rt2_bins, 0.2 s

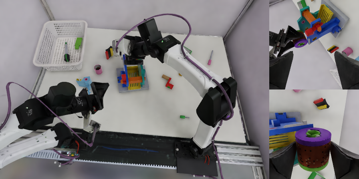R 383 32 225, 34 67 -65, 83 10 54, 68. L 166 133 232, 46 -70 -55, -14 55 -82, 85. Camera -122 -14 829, 46 2 -89, 7 -100 1

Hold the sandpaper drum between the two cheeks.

0 128 128 128 128 128 128 176 128 128 128 128 128 128 0
